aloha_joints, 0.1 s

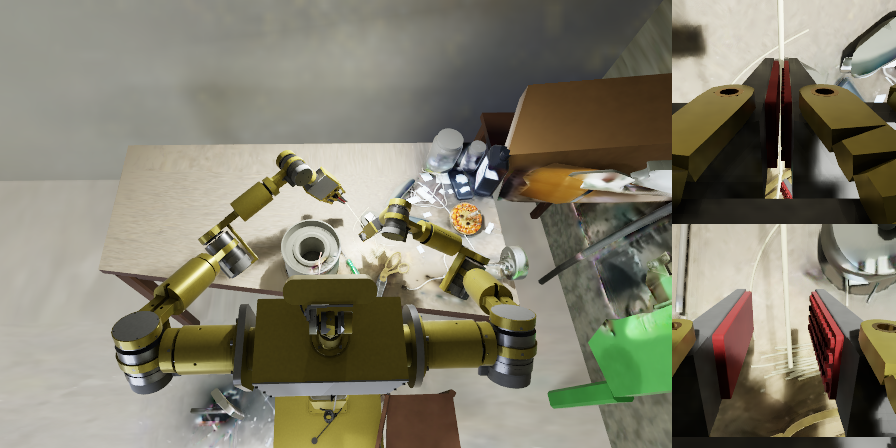R joints -52 86 -154 108 29 -105 -139, 461 -149 104, 22 15 -96, 56 -83 0, 29. L joints -146 -110 140 -50 -45 71 -79, 584 -60 145, 13 -51 -85, 43 -74 51, 1. Camera -164 9 1372, 47 -3 -88, -3 -100 2
[-2.553, -1.924, 2.446, -0.866, -0.782, 1.245, -1.377, 0.01, -0.912, 1.503, -2.688, 1.878, 0.502, -1.834, -2.434, 0.35]

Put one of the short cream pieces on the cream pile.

[-2.553, -1.924, 2.446, -0.866, -0.782, 1.245, -1.377, 0.00, -0.912, 1.503, -2.688, 1.878, 0.502, -1.834, -2.434, 0.00]
